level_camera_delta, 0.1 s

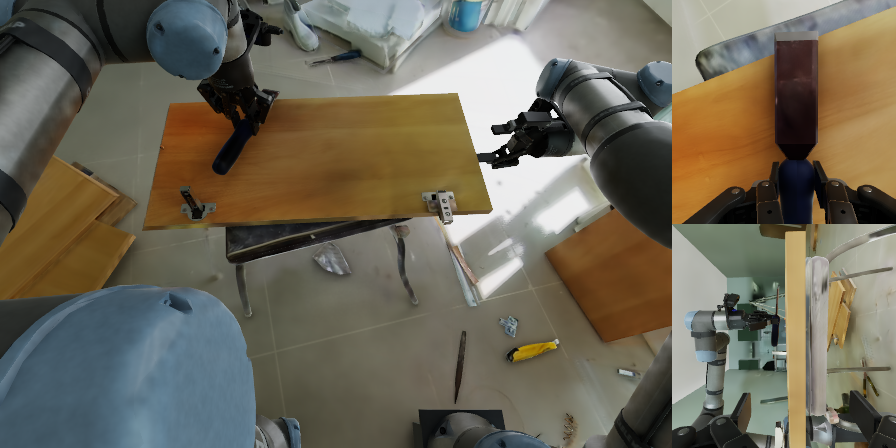R 314 558 468, -99 1 -11, 1 100 -1, 87. L -168 510 470, 0 100 -1, 96 0 -29, 34. Camera 1027, 1 89 45, 100 -1 0

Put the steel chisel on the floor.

R500500500500500500501 L500491500500500500466
